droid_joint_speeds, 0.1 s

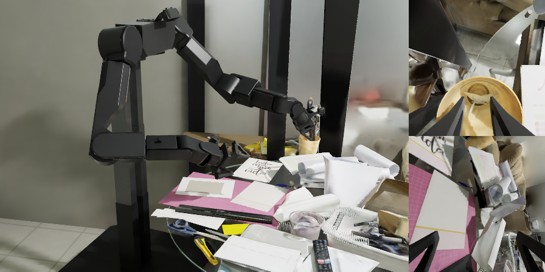R joints -8 32 32 -97 34 27 -4, 523 -109 154, 62 67 -42, 61 -7 79, 99. L joints 41 -21 -37 56 43 45 -52, 705 329 130, 43 25 -86, 50 -87 0, 32. Torso joints 20. Base. Camera 988 -1552 813, -36 87 -34, 92 38 0

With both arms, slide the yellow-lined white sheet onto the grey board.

[-0.24, 0.11, 0.23, 0.13, 0.22, 0.04, -0.30, 0.01, 0.00, 0.00, 0.00, 0.05, 0.00, 0.17, -0.29, 0.68, 0.000, 0.000, 0.000, 0.00]
